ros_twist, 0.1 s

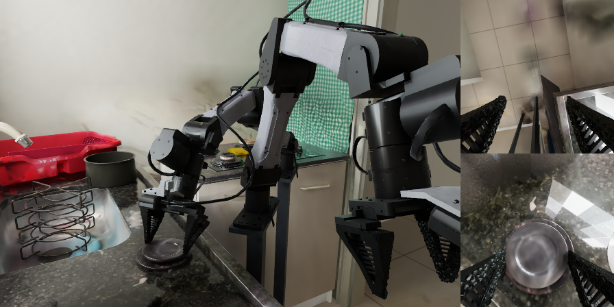R 128 431 24, 3 58 -82, 100 -6 -1, 90. L -274 573 137, -19 27 -95, 80 60 0, 93. Camera -186 922 348, 33 -91 -23, -94 -34 0

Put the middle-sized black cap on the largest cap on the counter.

right_twist: {linear: {x: -0.004, y: -0.002, z: -0.007}, angular: {x: 0.00, y: 0.00, z: 0.00}}
right_gripper: {position: 0.076}
left_twist: {linear: {x: 0.000, y: 0.000, z: 0.000}, angular: {x: 0.00, y: 0.00, z: 0.00}}
left_gripper: {position: 0.094}
